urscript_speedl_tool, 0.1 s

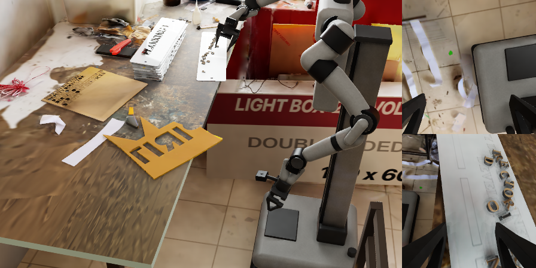R 92 1018 1979, -35 59 -73, -94 -25 24, 52. L 288 1409 1426, -28 95 11, 39 1 92, 90. Base. Camera 1037, 0 60 80, 100 0 0

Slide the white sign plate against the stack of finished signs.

speedl(in_tool([0.000, 0.000, 0.000, 0.00, 0.00, 0.00]), a=5) # right
rq_move(109) # right
speedl(in_tool([0.000, 0.000, 0.000, 0.00, 0.00, 0.00]), a=5) # left
rq_move(1) # left
set_base([0.038, 0.030, 0.00])
